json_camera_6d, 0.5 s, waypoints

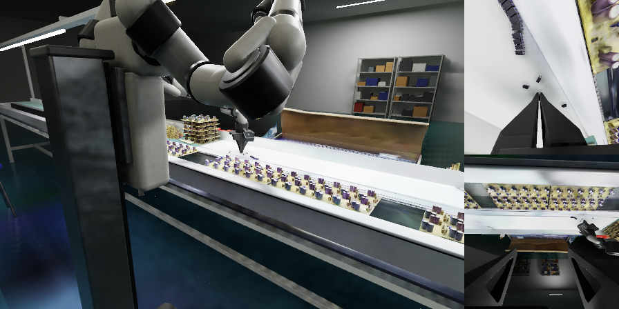R 120 -186 725, 34 69 64, -78 -17 61, 89. L 42 -18 1221, -1 94 33, -96 9 -28, 3. Camera 334, 0 -96 -28
{"right": {"position": [0.120, -0.186, 0.725], "rotation": [-0.529, 0.703, -0.476, -0.777, -0.174, 0.605], "gripper": 0.089}, "left": {"position": [0.042, -0.018, 1.221], "rotation": [0.294, 0.318, -0.902, -0.956, 0.085, -0.282], "gripper": 0.003}}

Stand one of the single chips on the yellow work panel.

{"right": {"position": [0.120, -0.186, 0.725], "rotation": [-0.529, 0.703, -0.476, -0.777, -0.174, 0.605], "gripper": 0.089}, "left": {"position": [0.012, -0.050, 1.176], "rotation": [0.315, 0.335, -0.888, -0.949, 0.090, -0.303], "gripper": 0.000}}
